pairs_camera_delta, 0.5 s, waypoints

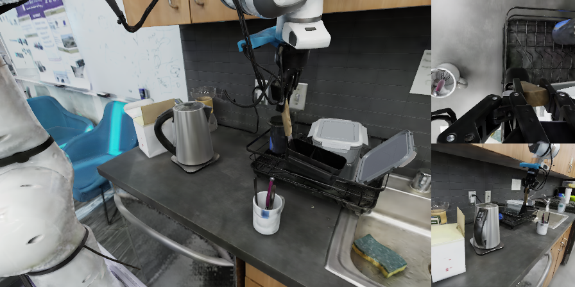R 179 -104 605, 2 76 65, 62 -52 59, 27. Camera 500, -6 -88 -47

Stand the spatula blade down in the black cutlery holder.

position x=+2 y=-1 z=+1 rotation rx=-0.6 ry=+0.7 rz=-0.2 grip=+33
